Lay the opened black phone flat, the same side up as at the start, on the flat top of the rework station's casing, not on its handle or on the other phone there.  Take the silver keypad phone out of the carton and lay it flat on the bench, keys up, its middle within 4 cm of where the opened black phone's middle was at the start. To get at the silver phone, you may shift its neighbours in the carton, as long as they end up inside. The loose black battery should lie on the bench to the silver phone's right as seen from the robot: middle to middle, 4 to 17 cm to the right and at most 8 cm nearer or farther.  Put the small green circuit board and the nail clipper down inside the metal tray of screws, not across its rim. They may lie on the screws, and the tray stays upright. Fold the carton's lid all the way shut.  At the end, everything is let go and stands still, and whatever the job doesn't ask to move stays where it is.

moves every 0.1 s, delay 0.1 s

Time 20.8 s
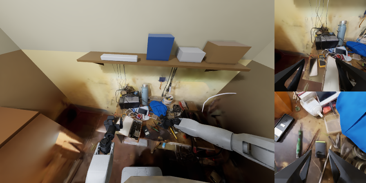C544 R566716342452582531560505580049e646607256 L457652328502534594600501498090e460645169 E500544

R496505499 L500498500
R498505500
R499505501 L500498500
R500505501 L500498500
R500505501
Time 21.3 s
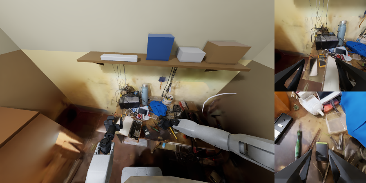C544 R564719342452582531561506579049e644609256 L457652328502534594600501498090e460645169 E500544

R500506500
R501504501 L500498500
R502504499 L500498500
R504504499 L500498500
R505504498 L500498500
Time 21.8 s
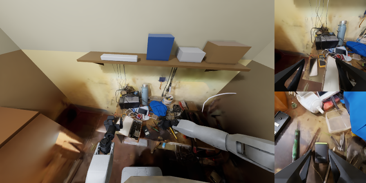C544 R565722342452582532561505579049e643610257 L457652328502534594600501498090e460645169 E500544

R505504498 L500498500
R500500500 L500498500
R500500500500500500500
hold
hold
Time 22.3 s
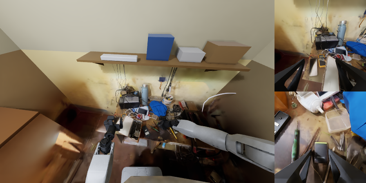C544 R562723341451581532561506579049e641611256 L455652326502534594600501498090e458646167 E500544

R501500499500500500460
R501500500500500500460
R500501499499500499462 L500498500
R500501498499500499462
R500500499500500500462 L500498500
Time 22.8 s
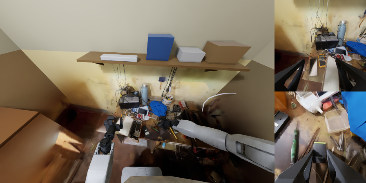C544 R562723342451581532561506579038e641611256 L455652326502534594600501498090e458646167 E500544

hold
hold
hold
L500498500
hold
hold
hold
hold
hold
hold
L500498500
L500498500
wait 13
R501494498
R502488497
R502478489
R496468483
R491477470500501499490
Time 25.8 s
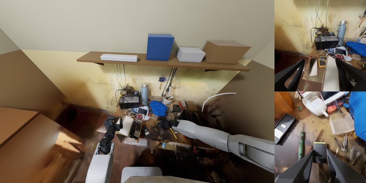C544 R559719338450581531560506580038e642610255 L455652326502534594600501498090e458646167 E500544

R483488461
R474497450499500499490 L500498500
R469500445e503509478
R476506458e498512482
R484515471499500499490
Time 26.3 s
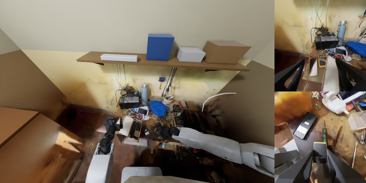C544 R548715316451582531561506579038e647610246 L455652326502534594600501498090e458646167 E500544

R493519484
R497513498
R500505506
R501501506
R501498503501500500514
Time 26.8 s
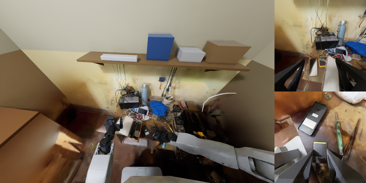C544 R547723312453583530561506579038e645614244 L455652326502534594600501498090e458646167 E500544

R502498503501500500508
R502497503501500500507 L500498500
R502497503 L500498501
R501496503
R501496502
R501497501
R500498501
R500498501
R500498500 L500498500
R500498500
R500498500
hold
hold
R500498500 L500498500
hold
R500498500
hold
L500498500
hold
hold
hold
L500498500
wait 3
L500498500
hold
hold
R500498500
hold
R500493500
R500488500 L500498500
R495478503500504500500
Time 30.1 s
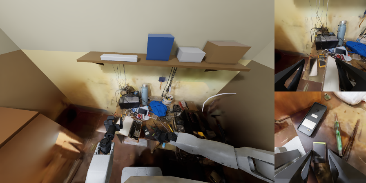C544 R546722312452582531560505579045e644614244 L455652326502534594600501498090e458646167 E500544

R491470506501507500500
R480478508502513500512
R470491507502518499512
R461501502501520500516
R449504496501520502510e458543488
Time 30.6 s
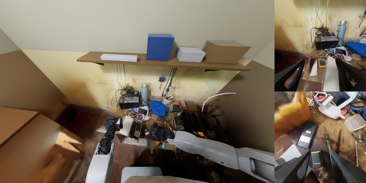C544 R541712320464581546577499563058e642617243 L455652326502534594600501498090e458646167 E500544

R455502498501517502512e459539487
R463501500501516501507
R475503496499511501506
R483500499500506501500
R495499502
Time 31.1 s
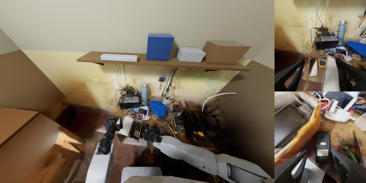C544 R522713319474580555591501542072e625633239 L455652326502534594600501498090e458646167 E500544

R502499503
R501499501 L500498500
hold
R501499501
R502499500
R501498500
R501498500
R500498500
R500498500
R500498500
hold
hold
R500498500
R500498500
R500498500
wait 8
R500498500
R501500502
R501502504
R501502503
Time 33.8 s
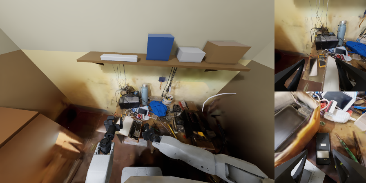C544 R524713321476579556592500540072e626633240 L457652328502534594600501498090e460645169 E500544

R501503504
R501503505
R501503505
R501504504
R500504503
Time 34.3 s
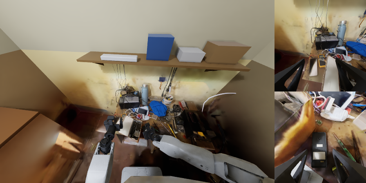C544 R527716323477580556592499539072e626633240 L457652328502534594600501498090e460645169 E500544

R500504503
R498504501
R497505500e494503496
R497505499e494503496
R497506498
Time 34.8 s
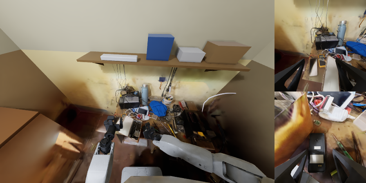C544 R528718325477579557592499539072e625634241 L457652328502534594600501498090e460645169 E500544

R497508495
R498507496
R499507495
R498505496 L501498500
R498505495
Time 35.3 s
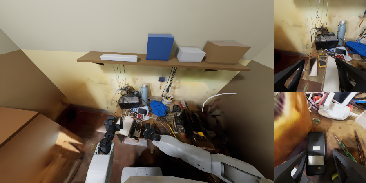C544 R528721325477579557592499539072e624635240 L457652328502534594600501498090e460645169 E500544

R498505494
R498506492
R500500500500500500500
hold
hold
